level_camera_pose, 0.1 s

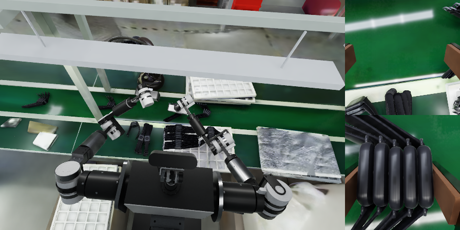R 87 1209 821, 12 87 48, 97 -1 -22, 48. L -117 1045 804, 8 91 41, 98 1 -21, 74. Camera 1246, 2 84 55, 100 -3 0
R522802455512587548597499478048 L471761451508591541598501479074

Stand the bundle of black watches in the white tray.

R523790454509586549598499483037
